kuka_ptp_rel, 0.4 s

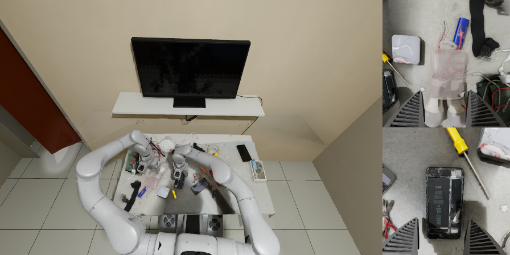R joints 6 12 -124 -48 6 25 61, 518 117 36, 10 -1 -100, 10 100 0, 79. L joints -33 58 130 -94 36 -63 -38, 479 308 137, 6 -1 -100, 20 98 0, 75. Camera -78 30 1247, 66 3 -75, 8 -100 3

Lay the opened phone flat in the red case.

R: PTP_REL {A1 -0.11, A2 0.00, A3 0.18, A4 0.15, A5 -0.15, A6 0.08, A7 0.12}
R: GRIP(79.2)
L: PTP_REL {A1 -1.61, A2 -0.82, A3 2.41, A4 0.00, A5 0.37, A6 0.57, A7 1.76}
L: GRIP(75.7)
